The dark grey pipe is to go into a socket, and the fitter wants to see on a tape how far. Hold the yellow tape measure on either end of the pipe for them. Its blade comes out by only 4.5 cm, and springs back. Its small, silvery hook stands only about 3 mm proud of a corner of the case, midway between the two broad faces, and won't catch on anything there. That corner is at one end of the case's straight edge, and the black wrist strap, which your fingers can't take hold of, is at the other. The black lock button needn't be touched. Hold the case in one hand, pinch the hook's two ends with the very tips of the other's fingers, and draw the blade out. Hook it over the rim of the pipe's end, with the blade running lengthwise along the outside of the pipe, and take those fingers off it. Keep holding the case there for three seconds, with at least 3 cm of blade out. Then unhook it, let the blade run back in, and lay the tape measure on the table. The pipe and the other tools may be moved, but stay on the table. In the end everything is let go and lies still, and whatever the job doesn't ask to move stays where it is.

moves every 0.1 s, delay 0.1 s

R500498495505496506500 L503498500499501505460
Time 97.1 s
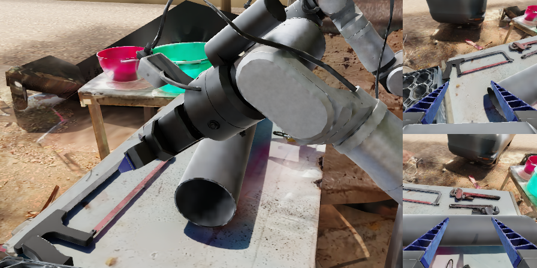C524 R526570520422559519522498598104e628566490 L479572394436560549560499580103e578558343

R500496491509492511500 L507496500498501510460
R503499487509492511500e550496505 L510497500498501511460
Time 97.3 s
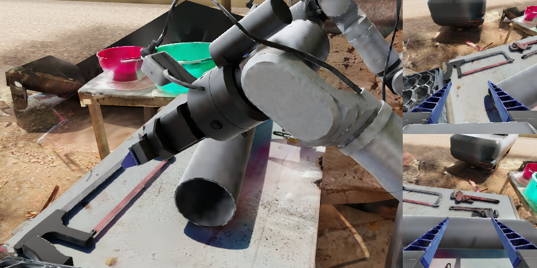C524 R525569518416551518516492598104e634565490 L480571394432555548560505580070e582559343

R503498488510492512500e550491514 L510496501499502511460
R503499487511490511500 L509496500499502512464
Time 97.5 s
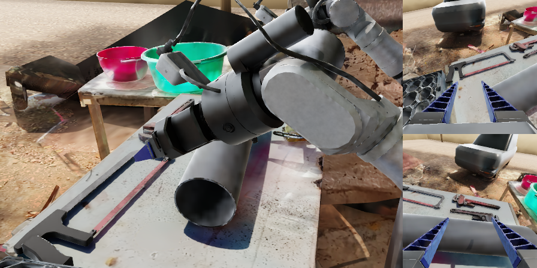C524 R525567516410541517512486598104e644564491 L481570394428550549561511579042e588560343

R503500487510490511500 L510497500498501512480
R503500488510490511500 L511498500498502511494
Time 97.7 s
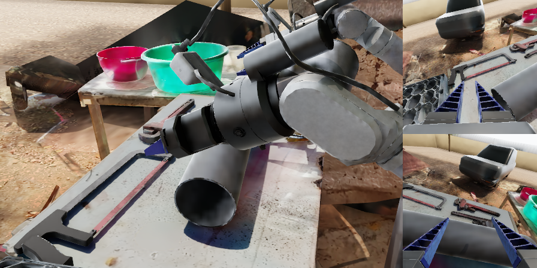C524 R525565513406531513506478597104e652562492 L483569394424543549560518578023e594560344

R505502488510490510500 L510497500498503510500
R506501488510489509500e526481526 L510499499498503510500
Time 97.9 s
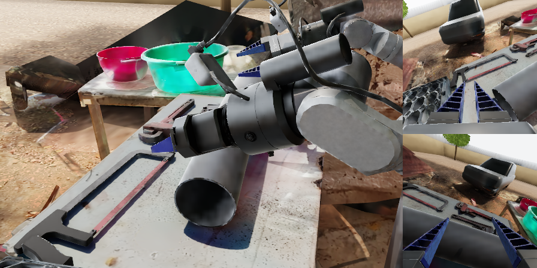C524 R525565511403522508501471596104e658559495 L485568393422538550560524576022e600559344

R506501488510488508500e520478534 L511500500498504510500e523487486
R507502488510487507500 L512502499498505509500e520482479
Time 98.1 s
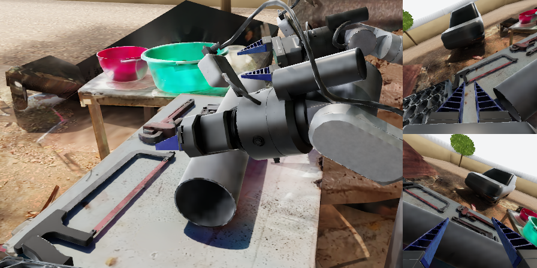C524 R527564507401513498493462592104e663553504 L487567394421530553560532573022e605556340

R508503488510486505500 L513504499497506509500
R510504489510485502500 L512505498497507508500
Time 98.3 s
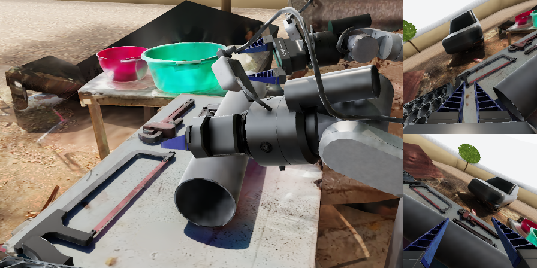C524 R528564505401511491487456589104e665548511 L489567394421526555561536570022e608553336

R511503489510484500500 L512506498497507507500
R512503490509484497500 L512506497496507507500e486450448
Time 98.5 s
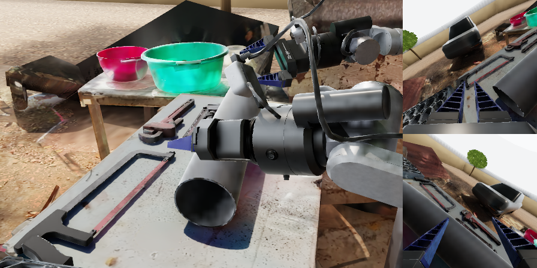C524 R531565503403512478474449582104e665537524 L492567393423521560562543565022e607544326

R513504491508484494500 L513508498496508506500e457420431
R513504493507484492500 L515511499495510505500
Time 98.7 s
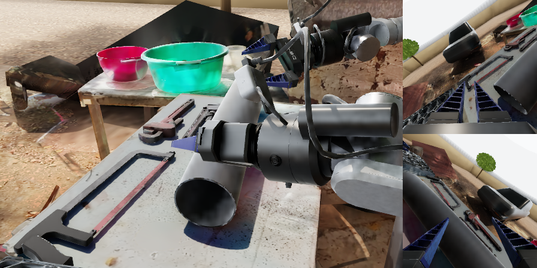C524 R533565501406517470466447577104e662529531 L493566394425518563563547562022e600532317

R514504494507485491500 L515514497494509504500
R515505494507485491500 L515512498494510505500e473469491
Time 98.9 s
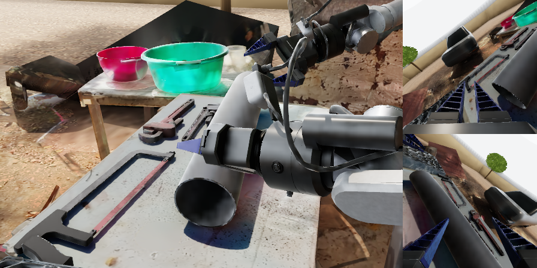C524 R537566499413526458451446568104e656513541 L497569393429518569566553554022e588517309

R515505493507485490500 L513509497495510505500
R514505496508485490500 L511508497495510505500
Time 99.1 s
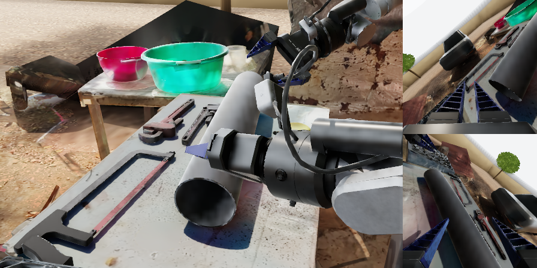C524 R539567498419533452442447562104e651504544 L499570393433517572567556549022e585513308

R514505496508485491500 L511507498495510505500
R515507499507485490500 L511508498495510505500
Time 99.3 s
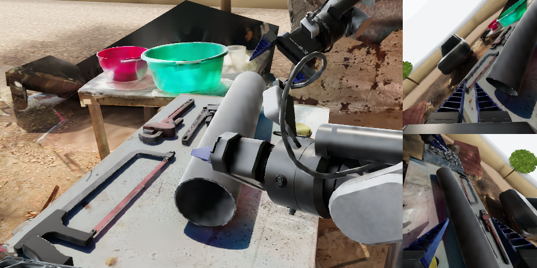C524 R542568497427541445432449552104e645494546 L501571392438517576568561542022e581510308

R514508500507485490500 L510508498495510505500
R513509504508485491500 L510508497495509504500
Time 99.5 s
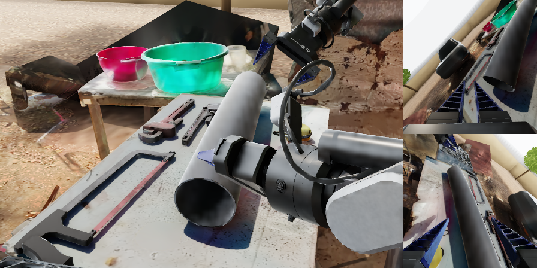C524 R547571496440551438421453539104e641488546 L504573392444518581568565533022e577507308

R512509504508486492500 L510507497495509504500
R512511506507486491500 L511507498495510504500
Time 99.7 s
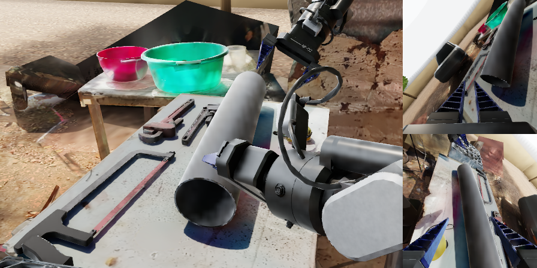C524 R549572497447557437416456531104e639488547 L506574392448519583568568527022e575506309

R513513505506485491500 L510508498495511504500
R512514508507485491500 L510508497495510504500
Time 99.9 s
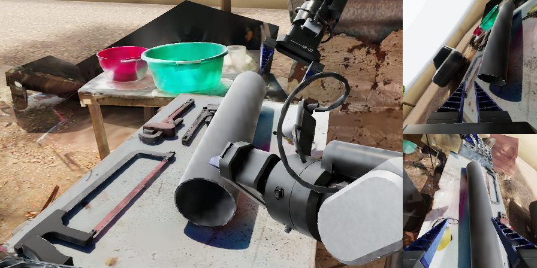C524 R553576498462564433408463516104e635488547 L509576391456521587568571517022e573505309

R512514508507486491500 L509508497495510504500
R511515509507486491500 L510507497495510503500
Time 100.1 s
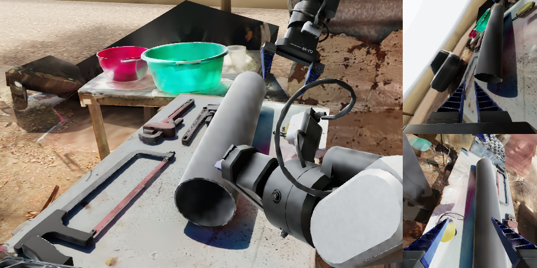C524 R556578499471569433406467507104e632489547 L511577391461522589567573511022e571505310

R512516509507485490500 L509507497495510504500
R512517510507485491500 L510507498495510504500
